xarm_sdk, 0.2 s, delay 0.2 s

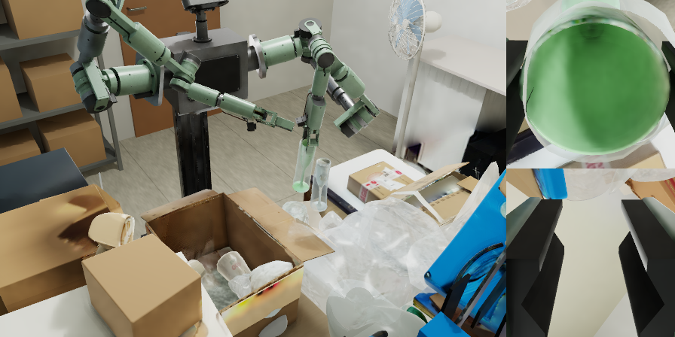R 489 26 521, 67 70 -24, -68 45 -58, 21. L 338 205 326, -17 0 -99, -92 35 16, 47. Camera 1492 -620 1188, -73 39 -56, 47 88 0
right.set_servo_cartesian([489.3, 26.1, 521.0, -112.8, 51.1, -61.9])
right.set_gripper_position(236)
left.set_servo_cartesian([338.3, 204.8, 326.1, 170.7, -3.4, -110.3])
left.set_gripper_position(529)

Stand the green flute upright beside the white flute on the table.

right.set_servo_cartesian([491.2, 24.0, 517.1, -113.7, 51.3, -62.9])
right.set_gripper_position(247)
left.set_servo_cartesian([334.2, 215.3, 265.1, 175.4, -1.2, -109.8])
left.set_gripper_position(377)
